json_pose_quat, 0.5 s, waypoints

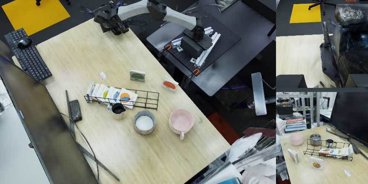R 364 -486 13, -15 -72 -68, -98 19 1, 23. Camera 942 470 1245, -30 -33 -89, -74 67 0
{"arm": {"position": [0.364, -0.486, 0.013], "rotation": [0.313, 0.583, -0.707, 0.252], "gripper": 0.023}}

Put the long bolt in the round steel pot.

{"arm": {"position": [0.364, -0.487, 0.013], "rotation": [0.310, 0.585, -0.706, 0.252], "gripper": 0.000}}
